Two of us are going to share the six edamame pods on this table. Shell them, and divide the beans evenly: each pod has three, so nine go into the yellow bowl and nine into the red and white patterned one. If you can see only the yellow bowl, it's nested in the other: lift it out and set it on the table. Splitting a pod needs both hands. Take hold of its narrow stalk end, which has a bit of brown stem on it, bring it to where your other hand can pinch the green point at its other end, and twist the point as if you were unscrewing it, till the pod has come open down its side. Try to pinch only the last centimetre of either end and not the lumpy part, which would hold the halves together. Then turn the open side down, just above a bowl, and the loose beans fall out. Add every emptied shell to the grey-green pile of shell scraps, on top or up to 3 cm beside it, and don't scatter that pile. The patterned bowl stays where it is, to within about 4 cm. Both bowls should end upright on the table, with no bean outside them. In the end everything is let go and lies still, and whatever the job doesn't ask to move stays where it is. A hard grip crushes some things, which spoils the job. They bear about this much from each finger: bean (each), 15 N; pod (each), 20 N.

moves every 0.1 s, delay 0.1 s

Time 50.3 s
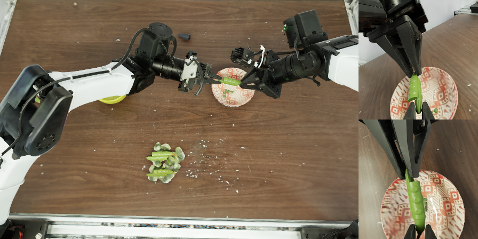C569 R541662336440579513527504596008 L526661337596523484479525406006

L498500497428484511500
L498499498439486510500
L499499498450489508500
L499499499467492506500
L499499500480495505500
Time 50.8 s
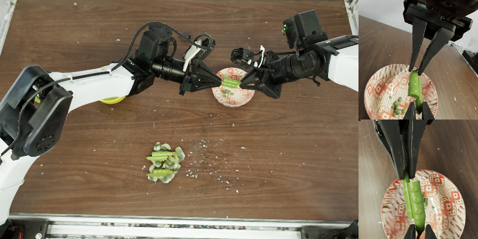C569 R541662336440579513527504596008 L526661336596523483494458410006

L498499500490497503500
L498500501495498503500
L498499500497498502500
L499499500498498502500
hold
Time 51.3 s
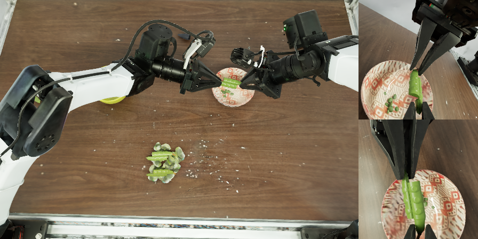C569 R540662336440579513527504596008 L525661336596523483497450413006

hold
hold
hold
hold
hold
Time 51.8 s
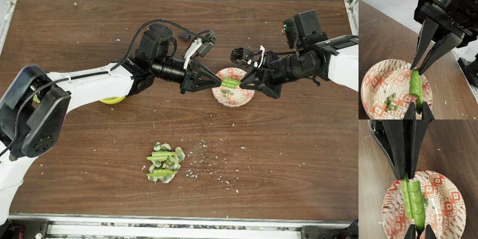C569 R540661336439578513527504596008 L525660336596525484498449414006

hold
R500500501501500500528
R500500501501500500528
R501499500501500500519 L501498500
R502499498 L502492502503502497500
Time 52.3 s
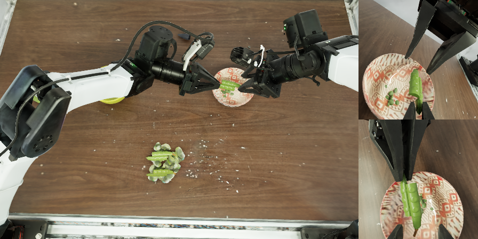C569 R540661337439578514527503596035 L525663335595527484501447415006

R509494493500502500500 L502491502504502497500
R516488489501503500500 L503491502504502497500
R517483486502505504500 L499478501510500494500
R516482484502507508500 L494465501516499492500
R513486479499510513500 L479455489522497491500
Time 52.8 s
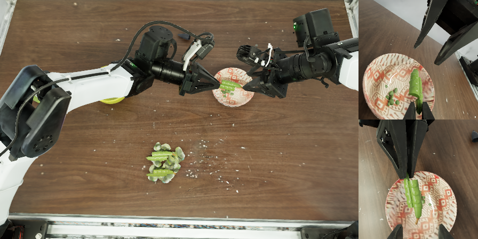C569 R544655334437575521529498596035 L524662335595526484500449414006

R510489475495513517500 L466446477526495491500
R508490472492514520500 L454450461529494492500
R507489472490515522500 L450457452532494492500
R505489471489514523500 L448475445532495494500
R505492469487514524500 L449491441530496495500
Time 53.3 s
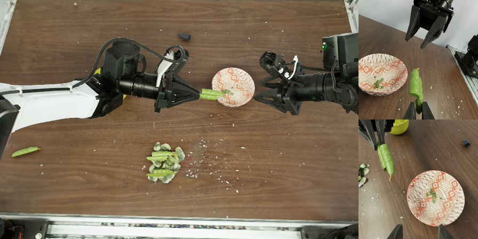C569 R547650323426561528542509590035 L506649318597524494502471404006

R504493468486512524500 L451504441529496497500
R503494468486511524500 L454511439528497498500
R502495470485509523500 L460520444526499500500
R502497471484508522500 L465528452524500502500
R502500476483506519500 L476534469520500504500
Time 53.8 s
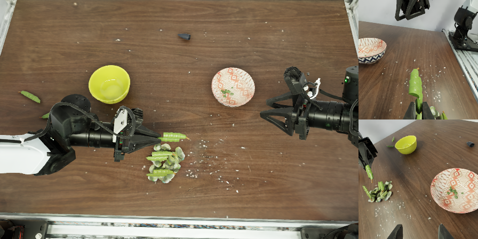C569 R548647310415543532547532582035 L485658293596527501503494400006

R503503479483505516500 L485539479516500506500
R503507485484505512500 L493533490512500505500
R503510488485505509500 L496533493508501506500
R503511492488504505500 L497522496506500504500
R503510496491503503500 L498512498505500502500
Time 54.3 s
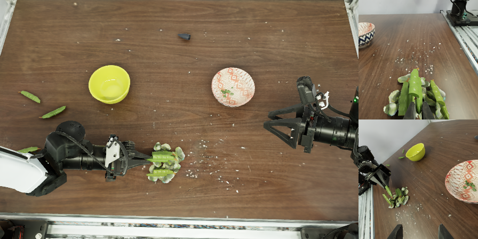C569 R549646305411534531545549575035 L481669287594533503501505400006

R503509498493502501500 L499507498503500501500
R503509498494502501500 L498507497
R502510497494502500500 L498508496
R502510497494502500500 L498508496
R502510498495502500500 L498508497
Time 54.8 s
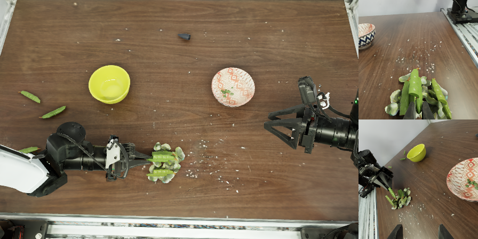C569 R549646304411533530544552573035 L481670287594533504501508400006

R502509499496501500500 L499506498
R502506500 L500503500
R501504500 L500500500
hold
hold
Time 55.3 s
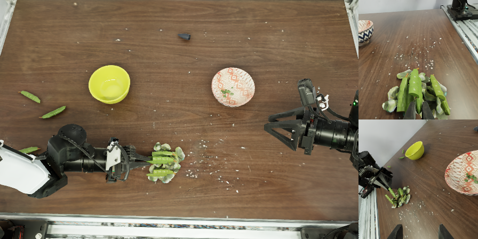C569 R550648304411534530545554571036 L480671287594534504501508400006

hold
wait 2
L500500500500500500539
L500500500500500500539
L499500499500500500526
L498499499
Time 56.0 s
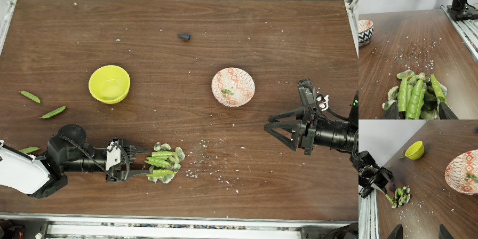C569 R550648304411534530545554571036 L480671287594534504501508400043

L493493500501498499500
L488486500501497498500
L485480501501496497500
L486474503502495495500
L483477505502494499500
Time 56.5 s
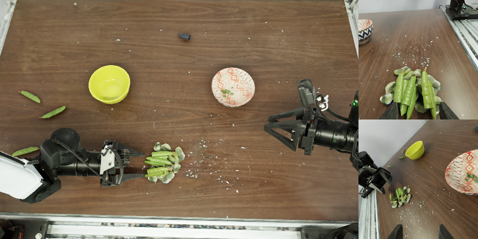C569 R550648304411534530545554571036 L477668285595532506503510401043

L478485503502494503500
L464486508505490507500
L451488513508486510500
L436497520510480514500
L428505524511477517500
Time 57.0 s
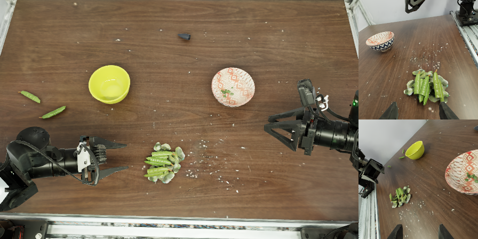C569 R550648304411534530545554571036 L464656290593530523517523404043

L424518526507475522500
L422527525502475524500
L424533523494476527500
L424535520488477527500
L427532519479481527500
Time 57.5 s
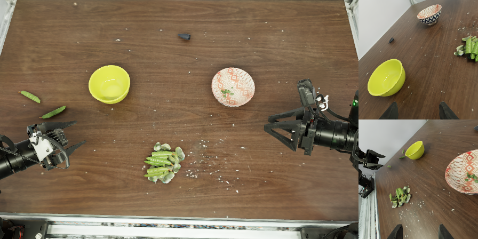C569 R550648304411534530545554571036 L435659303569544557541541419043

L429524520475483525500
L435520519469489522500
L440522514465494518500
L451523508465499513500
L461517506470503509500
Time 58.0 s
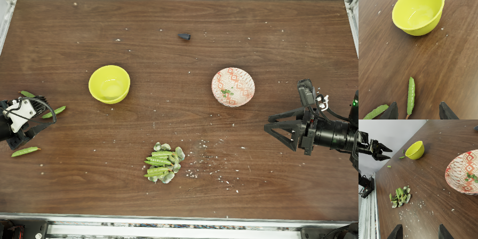C569 R550648304411534530545554571036 L410665317542576549548528417043

L477513503478506506500
L486510502484507503500
L494505496490505502500
L496501494493503500500
L498498493495501500500
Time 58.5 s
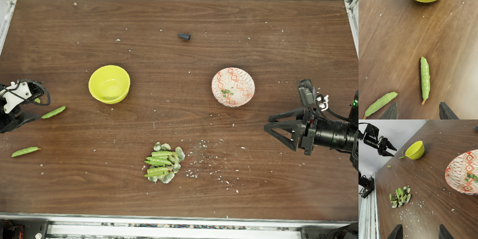C569 R550648304411534530545554571036 L404670321539586534541517410044

L498497494496500499500
L498497495496500499500
L498496496496499499500
L498497496497499499500
L499499496497499499500
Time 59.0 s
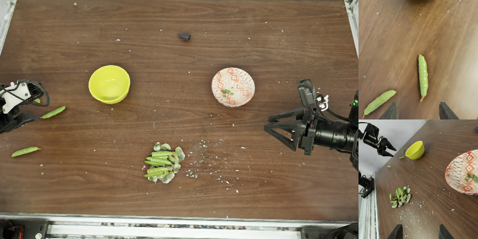C569 R550648304411534530545554571036 L403669321539586532541515410044

L500501496
L501500498
hold
hold
hold
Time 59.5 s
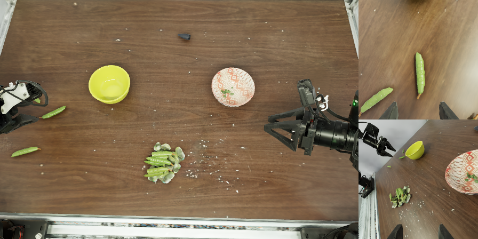C569 R550648304411534530545554571036 L403669320539587530541513410044

hold
L501505502499501499495
L501510502497502499495
L501519503494503499495
L501525503493504499495
L501525502493505499495
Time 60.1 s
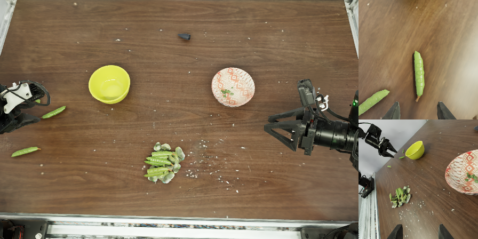C569 R550648304411534530545554571036 L403674320541588524540506409037

L501522501494505499495
L501515502497505499495
L501510503499504500495
L501506502500503500495
L501504501501502500495
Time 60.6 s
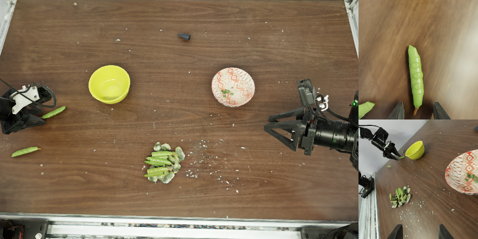C569 R550648304411534530545554571036 L403681320542589515537498407029

L501502501501502500495
L501501501501502500495
hold
hold
hold
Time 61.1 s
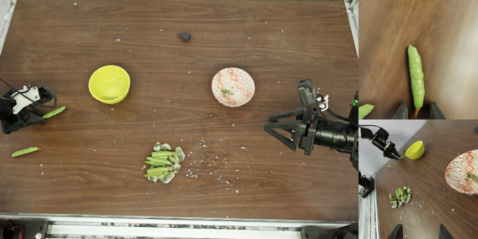C569 R550648304411534530545554571036 L403681320542589515536499407023

hold
L501501500501500499495
L500501500501500499495
L501501500500500499495
L501501499500500499495
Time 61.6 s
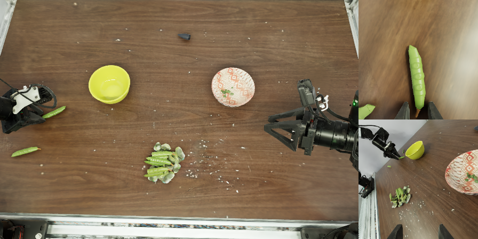C569 R550648304411534530545554571036 L403681321542589515535500406018

L501501499500500499495
L501501498499500499495
L501501498499500499495
L501501498499500500495
L501500498
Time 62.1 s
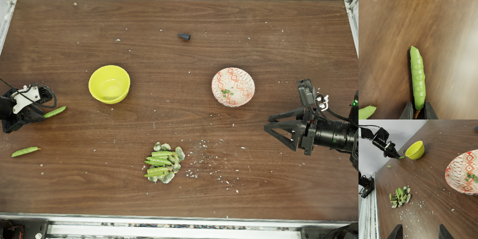C569 R550648304411534530545554571036 L403681321543589516535500406009

L500501498
L500501498
L500500498
R492493503501498500500 L501489498503500501500
R484487506502495500500 L501478499508500502500
R466485516499491498500 L506463501513501501500
R449484527497487497500 L510449505518502499500
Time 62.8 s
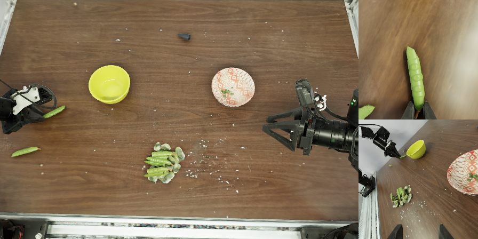C569 R546647304410534526542554573036 L403679320542589519535503406009

R433490535495486496500 L521441512520506497500
R427498538494487495500 L532441513518510494500
R424504539495489495500 L545449515513515491500
R423504540496491495500 L551451522511517489500
R423505541497493496500 L555456528509518488500
